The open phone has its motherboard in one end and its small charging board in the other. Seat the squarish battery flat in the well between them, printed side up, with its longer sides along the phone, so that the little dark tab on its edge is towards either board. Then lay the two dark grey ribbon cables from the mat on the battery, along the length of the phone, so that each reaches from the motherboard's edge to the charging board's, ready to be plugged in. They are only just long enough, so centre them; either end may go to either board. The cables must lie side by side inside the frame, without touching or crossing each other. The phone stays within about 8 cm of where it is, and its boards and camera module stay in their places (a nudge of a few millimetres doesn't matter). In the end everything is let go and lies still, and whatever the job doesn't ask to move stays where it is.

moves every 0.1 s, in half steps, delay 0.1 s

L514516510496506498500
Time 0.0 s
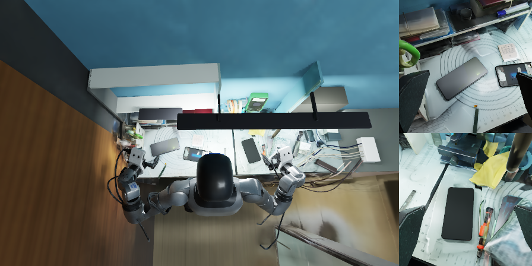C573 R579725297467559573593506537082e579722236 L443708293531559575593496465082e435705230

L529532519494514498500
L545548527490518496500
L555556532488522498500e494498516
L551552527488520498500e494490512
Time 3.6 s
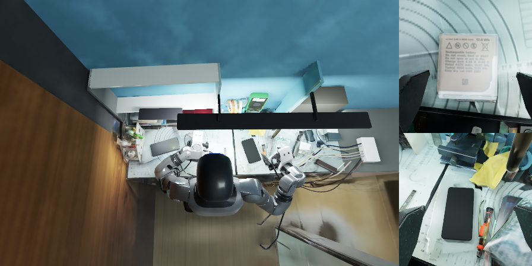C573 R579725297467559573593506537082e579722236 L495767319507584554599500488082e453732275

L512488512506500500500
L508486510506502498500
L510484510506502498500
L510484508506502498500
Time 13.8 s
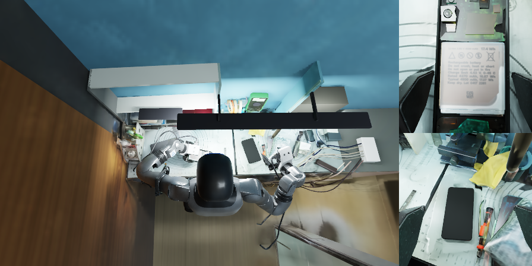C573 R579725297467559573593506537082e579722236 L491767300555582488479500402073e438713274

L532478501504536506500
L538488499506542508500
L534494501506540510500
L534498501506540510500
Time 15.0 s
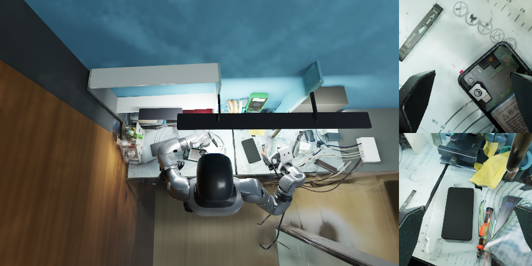C573 R579725297467559573593506537082e579722236 L513763299526590466418502443068e460715294

L540502507512542508490
L540504507512542506486
L540504505512540506490
L538504505514540506486
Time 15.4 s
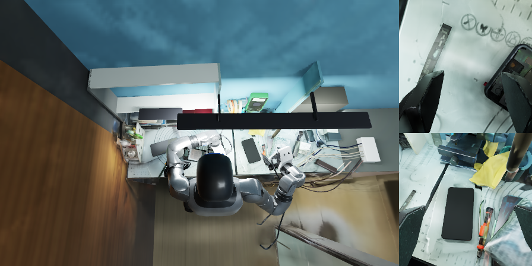C573 R579725297467559573593506537082e579722236 L521764299514593466406502466051e472714297

L536504507514538506490e566474508
L524502507510526504494e546474507
L520504505506522502490
L518506500504522502491
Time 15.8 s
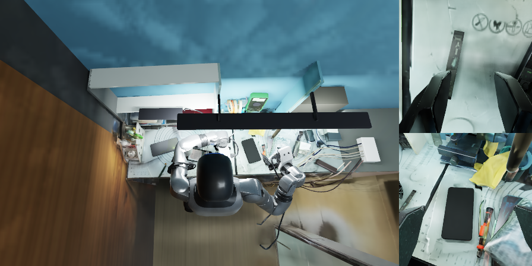C573 R579725297467559573593506537082e579722236 L526765300504596471401500486038e482711298

L522504503506522502495
L516502506506518502500
L512504508506512502500
L510506506506510502500
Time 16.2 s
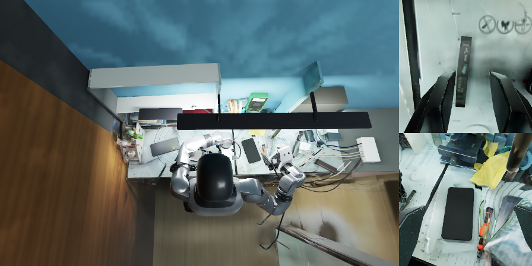C573 R579725297467559573593506537082e579722236 L529766299501596472400500498031e487711297

L508508506506510502500
L508508506506510500500e522488497
L506508506504508500500e520486499
L504502504
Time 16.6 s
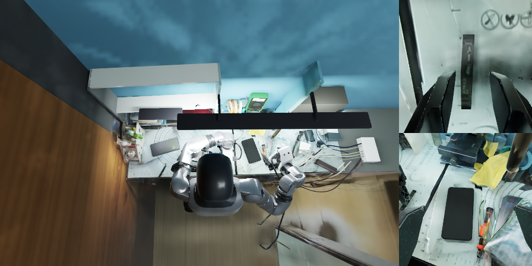C573 R579725297467559573593506537082e579722236 L530768299498597474400499504031e490711297

hold
L504496502
L504496504
L504496504
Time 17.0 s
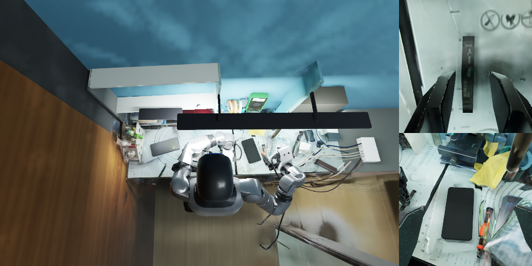C573 R579725297467559573593506537082e579722236 L531769299498597474400499506031e491710296

L502496504
hold
hold
hold
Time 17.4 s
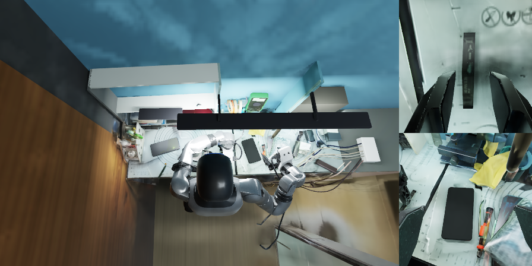C573 R579725297467559573593506537082e579722236 L531768300498597475400499505031e491710297

hold
L502504498
L504508494500498500500
L504510494
L500514496500498502494
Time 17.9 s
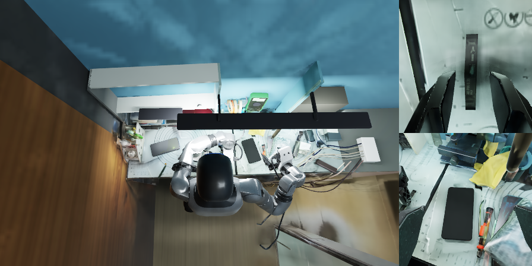C573 R579725297467559573593506537082e579722236 L532769299498597475400500505031e492710296

L498516500500498502494
L498518500500498500495
L498514500
L498510498
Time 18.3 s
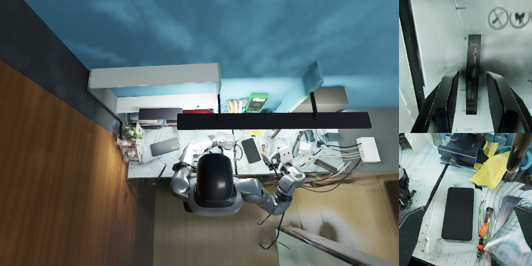C573 R579725297467559573593506537082e579722236 L532770299499597475400500504025e493711296

L496506498
L496504498500502502494
L498504496500502502494
L496504498500500502488
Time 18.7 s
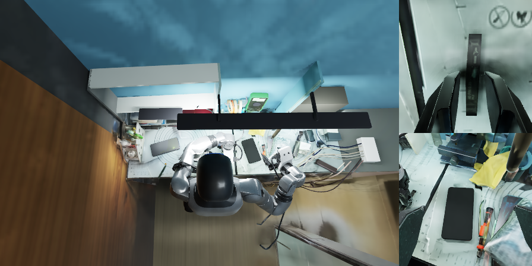C573 R579725297467559573593506537082e579722236 L532771299499597475400500504021e493711296

L496504498500500502489
L498504498500500502491
L496504498500500502493
L496504500500500502495
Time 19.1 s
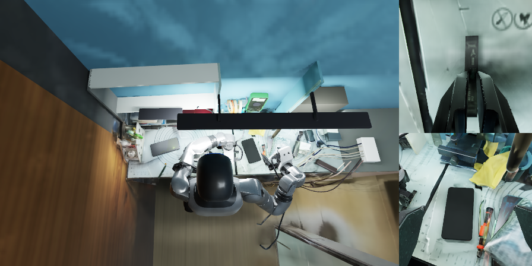C573 R579725297467559573593506537082e579722236 L533771299500597475400501504005e493711296

L496504498
L494504500
L494504498
L496504500500500502504
L496504500
L496504500
L494504498
L494504498
L496504498
L496504500
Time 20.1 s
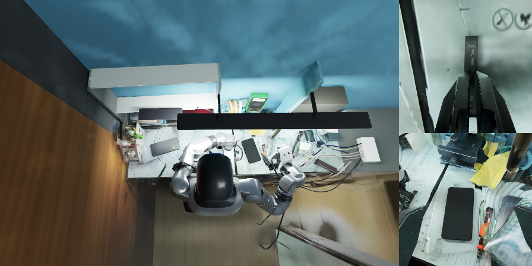C573 R579725297467559573593506537082e579722236 L533771299500597475400501504004e493711296

L496504500
L492492500498498502500
L490480500498494502500
L482470500498482502500
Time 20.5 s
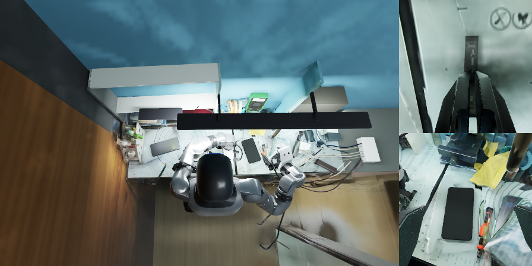C573 R579725297467559573593506537082e579722236 L531771299498597475400499503004e492711296

L484460498498472498500
L480464495498464496500
L478468495496462496500
L476474493498460494500
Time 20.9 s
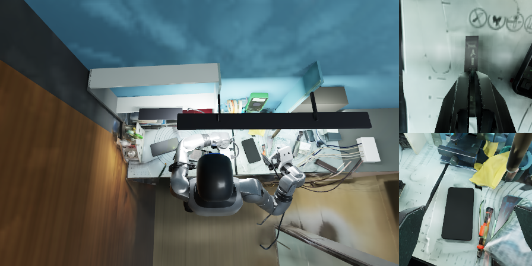C573 R579725297467559573593506537082e579722236 L525767300500597474401497485004e482708299

L476478495498460494500
L472482493498458494500
L472486493498458494500
L470488493500458494500
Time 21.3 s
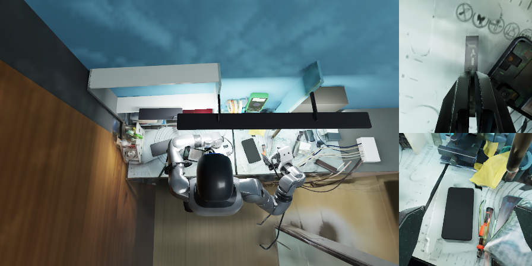C573 R579725297467559573593506537082e579722236 L518765300508596475408497461004e472707299

L472488493500460494500
L470490495500460496500
L468492497502458496500
L466492497502458496500
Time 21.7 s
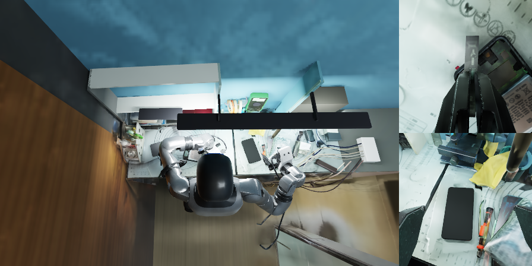C573 R579725297467559573593506537082e579722236 L511764299514596477421497438004e462707297

L464494497502458496500
L464494497504460496500
L464496497504460496500
L464496497504460496500
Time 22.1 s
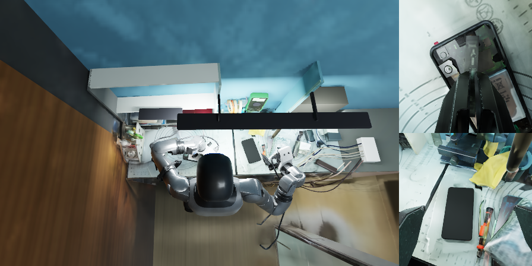C573 R579725297467559573593506537082e579722236 L502765298519597482440497420004e453707293

L466498499504460496500
L480496501504474498500
L484498502504478498500
L484500502504478498500e481514477
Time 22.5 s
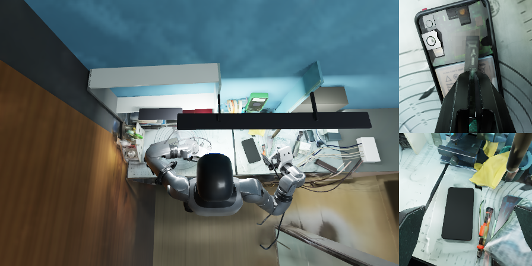C573 R579725297467559573593506537082e579722236 L496766297522597488459498409004e447708288

L480500499502478498500e479514475
L486496506506482498500
L490496512508486498500
L494502508506490498500
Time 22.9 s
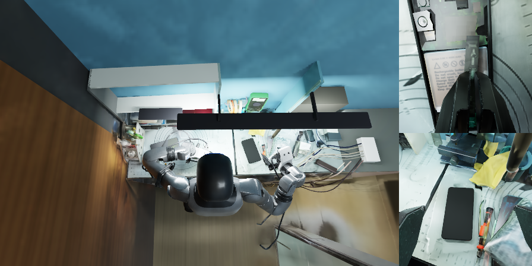C573 R579725297467559573593506537082e579722236 L492767296523597490470497405004e444710285

L494504506504490498500
L492504504502490498500
L492504504502490498500
L496502504502494498500
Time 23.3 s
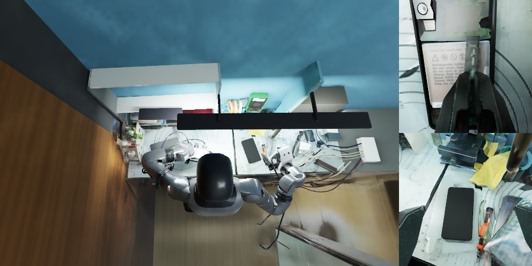C573 R579725297467559573593506537082e579722236 L491768296524597492476498403004e443710283

L500498506
L500496506
L500496506
L500496506
L502496506
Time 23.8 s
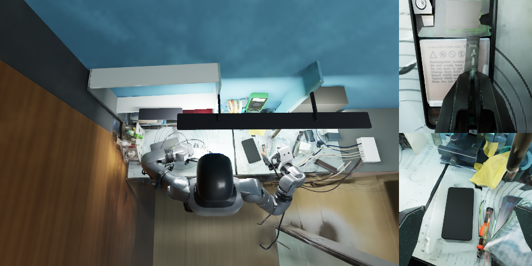C573 R579725297467559573593506537082e579722236 L490769296524597493477498403003e443711283

L502498504
hold
hold
hold
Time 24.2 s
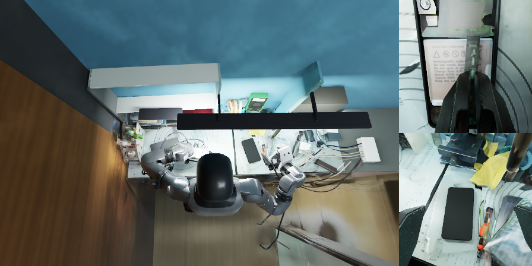C573 R579725297467559573593506537082e579722236 L490768297525597494478499403003e443711283

hold
L500500500500500500514
L500500500500500500514
L500500500500500500509
hold
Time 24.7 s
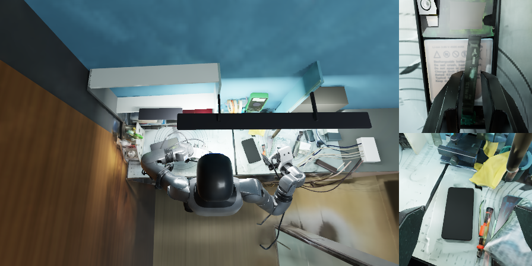C573 R579725297467559573593506537082e579722236 L490768297525597494478499403015e443711283

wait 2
L494486496500492502500
L490474490498484502500
L483470480496472504500
L477472475496464504500
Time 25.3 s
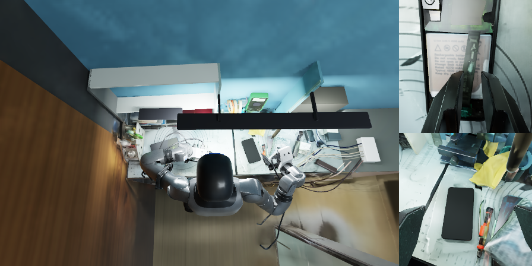C573 R579725297467559573593506537082e579722236 L489766296524597495484499401016e442710281

L469478477496458502500
L465480481498456500500
L462482487500456498500
L462480491502458498500
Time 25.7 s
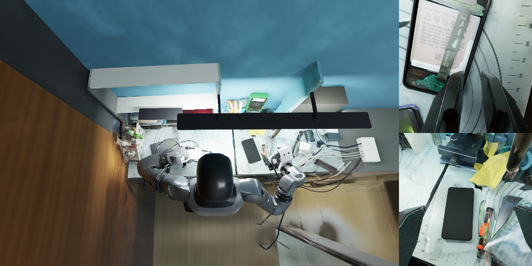C573 R579725297467559573593506537082e579722236 L483763292524597498510495401016e438712275

L460482493504458498500
L460484495504460496500e474480445
L458486495506462494500e470460439
L462488495506464492500
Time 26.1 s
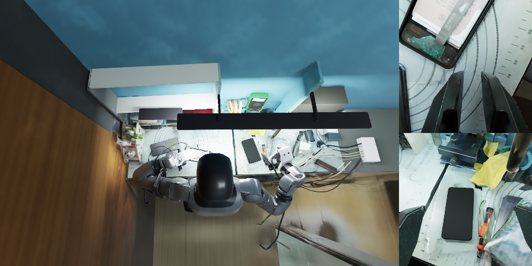C573 R579725297467559573593506537082e579722236 L475761289524597505536496407016e434712265

L470492497508466488500
L468490505512468490500
L466490507514470490506
L466488511516470492506e498470438
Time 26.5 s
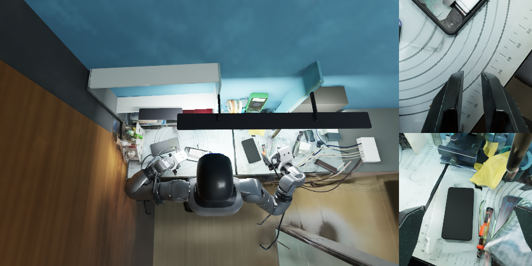C573 R579725297467559573593506537082e579722236 L468761285526596510555494417017e431704253

L458488515520470493506e504488430
L454490515522468493500
L442498504522466495505
L434502496520464497500
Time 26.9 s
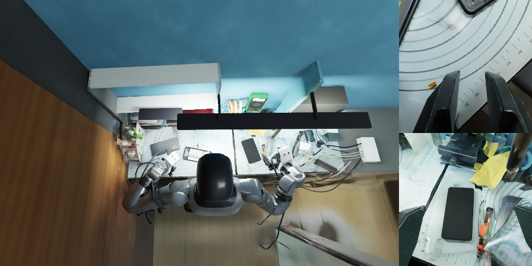C573 R579725297467559573593506537082e579722236 L461761284528593523571496430024e432702239

L452504495514478500500
L460506493512484498500
L464512485510484498500
L463518477508480496500
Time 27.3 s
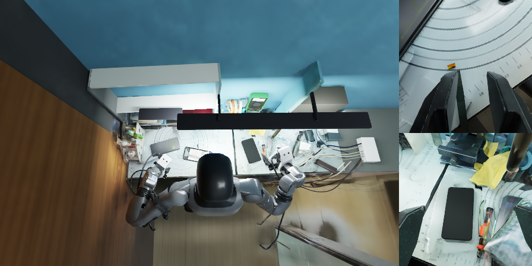C573 R579725297467559573593506537082e579722236 L453762283526590536582500442026e436703228

L469514481506486498500
L482512484502492498500e508490486
L488514484498494498500
L494516484498496496500
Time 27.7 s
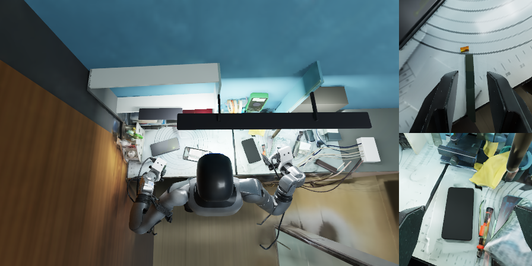C573 R579725297467559573593506537082e579722236 L447764281523588542586502449026e439703222

L494518484498494496500
L494518482498494496500
L494516482
L494516484498496498500
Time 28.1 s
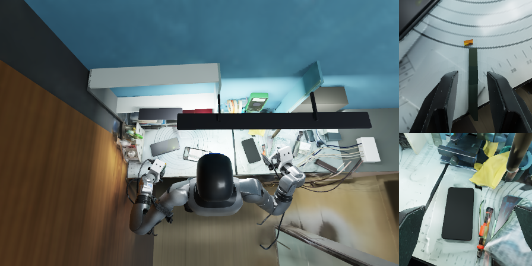C573 R579725297467559573593506537082e579722236 L446766280523587544588501452026e440703222

L494516484498496498500
L498512486
L500508488
L502506488
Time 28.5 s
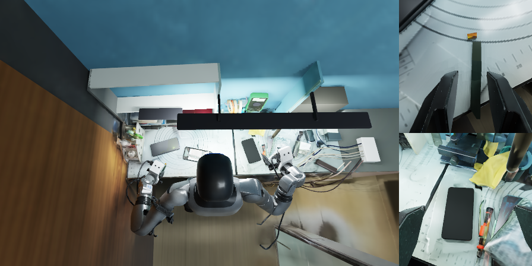C573 R579725297467559573593506537082e579722236 L445767279522586545589501454026e440704221

L502506488
L504506490
L504506488
L502504490
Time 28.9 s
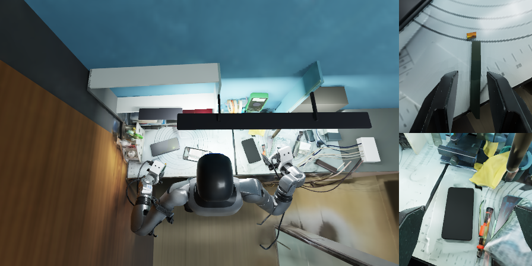C573 R579725297467559573593506537082e579722236 L445767279523586545589501454026e440704221

L502502492
hold
hold
hold
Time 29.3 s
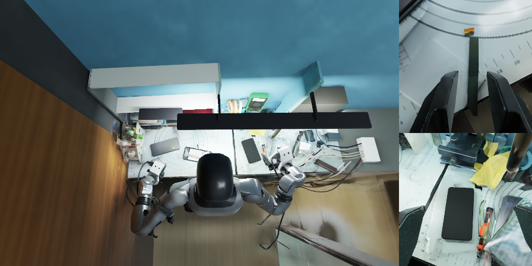C573 R579725297467559573593506537082e579722236 L445768278523587544589500454026e441704220

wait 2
L500506500
L500512500
L500516502
L498514504
L498514504
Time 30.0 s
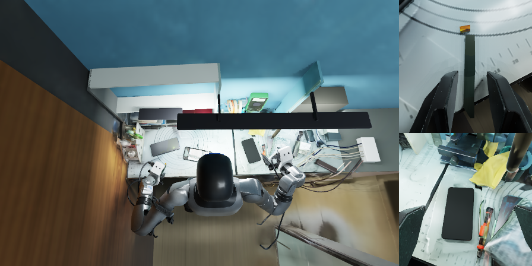C573 R579725297467559573593506537082e579722236 L446770277524587543588499453026e441705221

L498514502
L498508502
L496506500
L496506498498498500494
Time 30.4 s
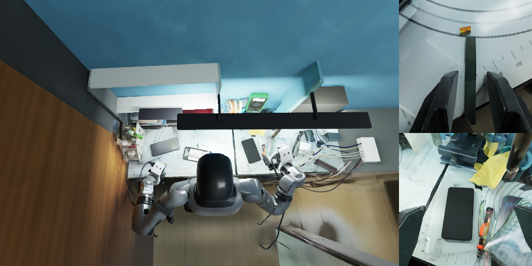C573 R579725297467559573593506537082e579722236 L446771278524586544588500453027e441706221

L496506498498498500494
L496506496498498502487
L496506496498498502487
L496504496498498502490
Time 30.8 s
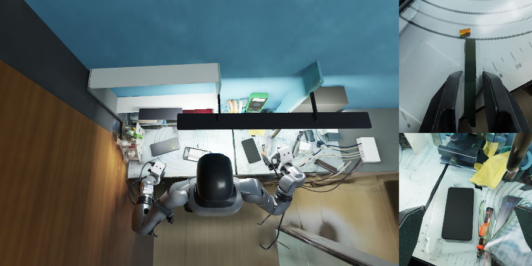C573 R579725297467559573593506537082e579722236 L446771279525586545588500453015e441706221

L494504496498498502493
L494504496498498502494
L494504496498498502495
L492504496
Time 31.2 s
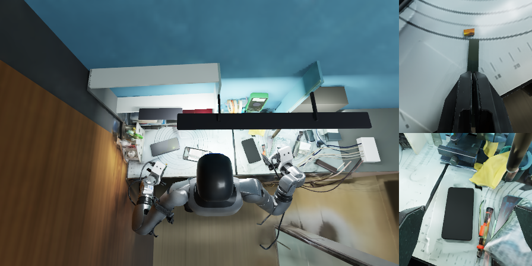C573 R579725297467559573593506537082e579722236 L446771278525586545588499452001e441706221

L492504496
L492504496
L492504496498498502504
L492504496
L492504496
L494502496
L494502496
L494502498
L494502498
L494502498
L502482502500504502500
L510462508500512500500
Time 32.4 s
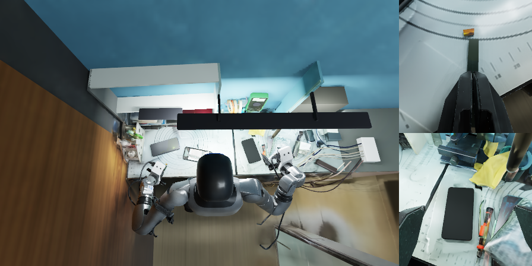C573 R579725297467559573593506537082e579722236 L446771278525586545588500452001e440706221

L531452523504526496500
L555448546514540490500
L563460546514546490500
L567468546514548490500
